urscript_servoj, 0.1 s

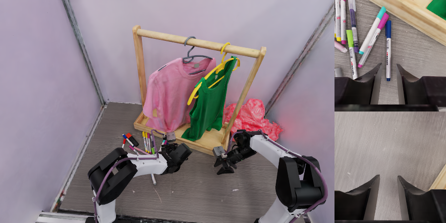R joints 6 101 68 -67 -49 -103, 265 -166 88, -21 73 -65, 96 27 -2, 32. L joints -49 104 58 -9 -42 -48, 339 66 52, 78 13 -62, 21 -98 6, 28. Camera -104 59 864, 68 4 -73, 7 -100 1
servoj([0.1064, 1.7704, 1.1925, -1.1730, -0.8531, -1.7905]) # right
rq_move(164) # right
servoj([-0.8534, 1.8230, 1.0187, -0.1586, -0.7383, -0.8386]) # left
rq_move(176) # left

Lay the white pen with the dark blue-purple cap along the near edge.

servoj([0.1064, 1.7704, 1.1922, -1.1730, -0.8547, -1.7905]) # right
rq_move(165) # right
servoj([-0.8720, 1.8904, 1.0195, -0.1581, -0.7378, -0.8396]) # left
